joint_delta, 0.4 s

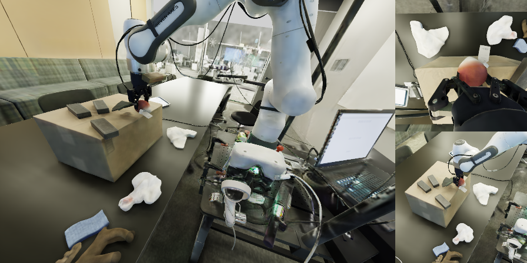R joints 5 20 -2 -111 0 133 6, 621 38 316, 1 -1 -100, 4 100 -1, 72. Camera 196 563 595, 17 -83 -53, -95 -29 15

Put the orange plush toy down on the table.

R501252489222492524534460
